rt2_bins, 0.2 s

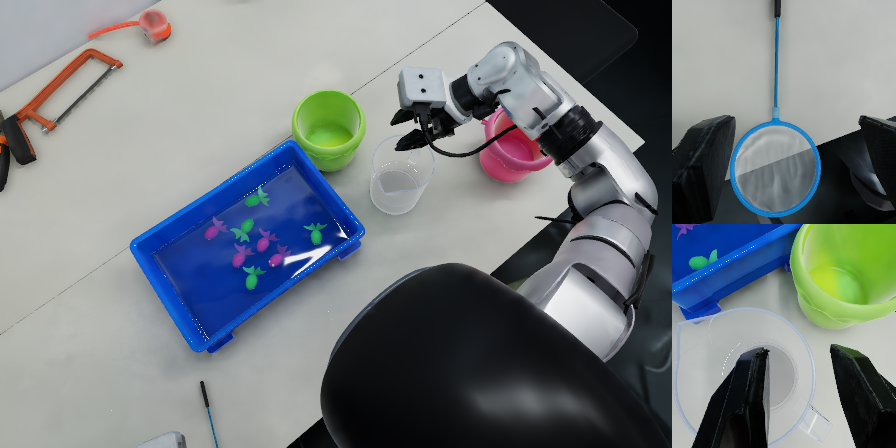R 284 -249 142, 39 55 -74, 81 -58 -1, 36. L 119 235 69, 27 -27 -93, -36 -92 16, 71. Camera 96 39 726, 24 -21 -95, -66 -75 0

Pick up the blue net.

0 128 128 133 128 128 128 138 128 128 128 127 128 127 32
